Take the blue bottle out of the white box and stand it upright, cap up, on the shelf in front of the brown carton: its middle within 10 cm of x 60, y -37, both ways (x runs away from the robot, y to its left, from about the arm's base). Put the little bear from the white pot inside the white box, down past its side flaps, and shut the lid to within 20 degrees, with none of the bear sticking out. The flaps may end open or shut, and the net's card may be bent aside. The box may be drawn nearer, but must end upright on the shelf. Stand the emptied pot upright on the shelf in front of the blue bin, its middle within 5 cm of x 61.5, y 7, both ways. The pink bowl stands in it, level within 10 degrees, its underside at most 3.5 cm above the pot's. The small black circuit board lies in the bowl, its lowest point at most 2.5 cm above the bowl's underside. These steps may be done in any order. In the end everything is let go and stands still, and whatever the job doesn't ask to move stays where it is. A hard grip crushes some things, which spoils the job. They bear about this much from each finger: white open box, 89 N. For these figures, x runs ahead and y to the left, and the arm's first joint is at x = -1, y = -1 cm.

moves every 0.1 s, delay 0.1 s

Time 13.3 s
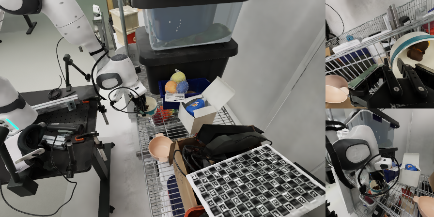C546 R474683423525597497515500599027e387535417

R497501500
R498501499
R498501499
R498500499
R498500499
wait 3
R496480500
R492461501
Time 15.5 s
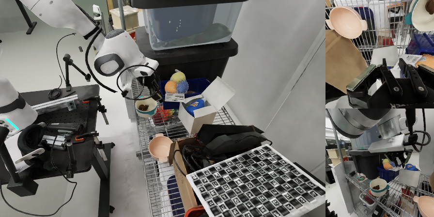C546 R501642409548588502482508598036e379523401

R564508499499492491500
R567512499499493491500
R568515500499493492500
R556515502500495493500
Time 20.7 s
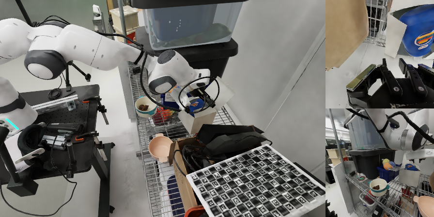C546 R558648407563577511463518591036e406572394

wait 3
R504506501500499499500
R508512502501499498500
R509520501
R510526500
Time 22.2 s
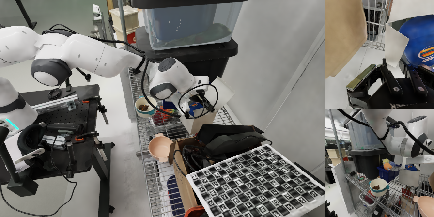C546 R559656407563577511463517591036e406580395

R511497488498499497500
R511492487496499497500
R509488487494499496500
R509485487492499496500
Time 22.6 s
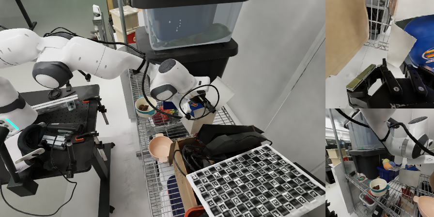C546 R560656405565576510464520591036e406582395

R509484487492499496500
R509482487494499497500
R508483488496500498500
R507485489497500498500
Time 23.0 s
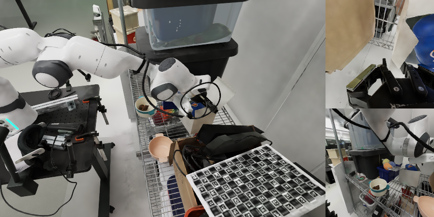C546 R562653402567574506464525590036e406583395

R505489492
R504492494
R501494499
R500496503
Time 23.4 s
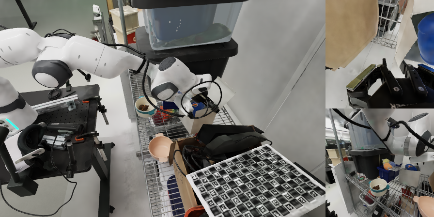C546 R562652401567574505464526589036e406583395

R499496505
R498499506
R498500505
R497501503
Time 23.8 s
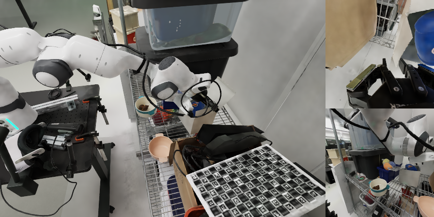C546 R562653404567574506463527589036e406583396

R498501499
R499501497
R500499496
R501497496
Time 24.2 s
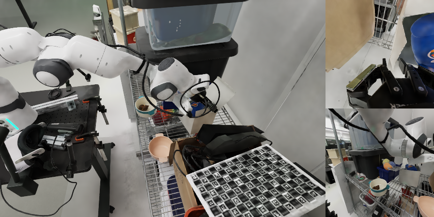C546 R561655404567574505463527589036e406583396

R501496497
R501496497
R501496497500501499464
R501496497500501499464
R501497498500501500467
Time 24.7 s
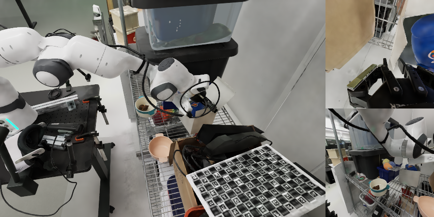C546 R561654404567574505463528589022e406583396

R501497498500500500477
R500498499500500500487
R500498499500500500493
R500498499500500500493
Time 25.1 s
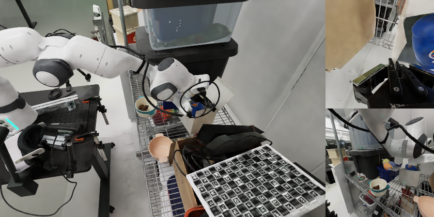C546 R562654404568574505463528589006e406583396

R500498499500500500493
R500498499
R500498500
R500498500
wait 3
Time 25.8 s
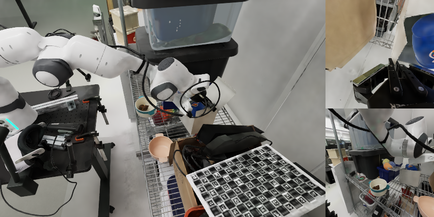C546 R562654403568573505464528589006e406582396

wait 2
R501496493499496500493
R502491486498492499493
R496492476495486498493
R490494469494481497493
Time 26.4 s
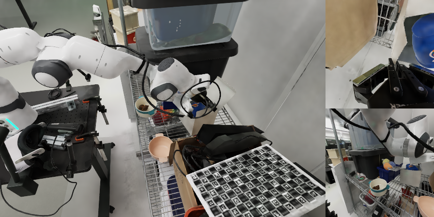C546 R562652401568573507460529587006e406581392

R481497469493477497493
R477499474493477496493
R478500483494481496493
R478501490495483497493
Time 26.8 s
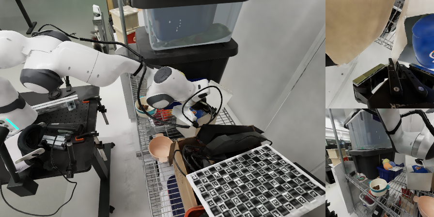C546 R558651392568571517444535575006e404576381

R479503494496485497493
R481503494496487497493
R483504491497489497493
R485505488497491498493
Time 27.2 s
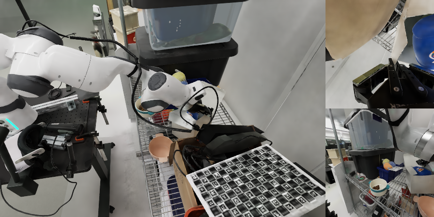C546 R553651392567570524435539565006e402572373

R489504488498494498493
R492507488498496499493
R494509488498497499493
R494511488498497499493
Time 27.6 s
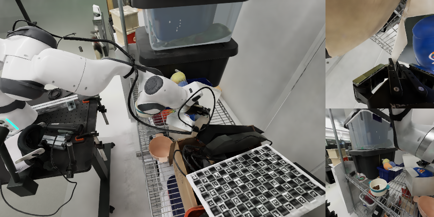C546 R550651392566570527432541561006e400571369

R496510488
R497509487
R499508487
R500507488
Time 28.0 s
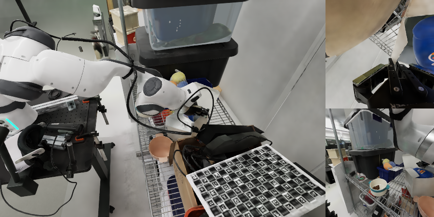C546 R549652392566570528431541559006e400571368

R501507488
R501507488
R501506489
R502506491
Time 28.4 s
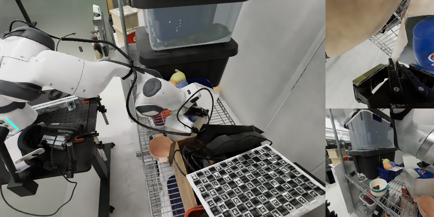C546 R548653390566570528431542558006e399571367

R502504495
R503503498
R504501501
R504500502
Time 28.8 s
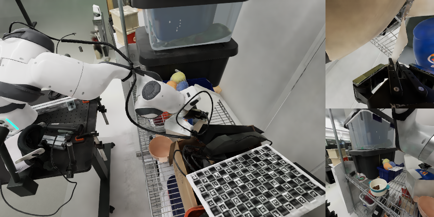C546 R548654388566570527431542558006e399572367

R504499502
R504499502501501499517
R503499502501501499517
R503498502501501499517
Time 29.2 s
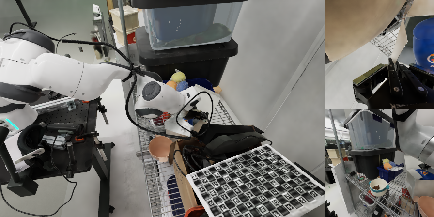C546 R548654389566570527431542559016e399572367

R502499501501500500508
hold
hold
R499502498
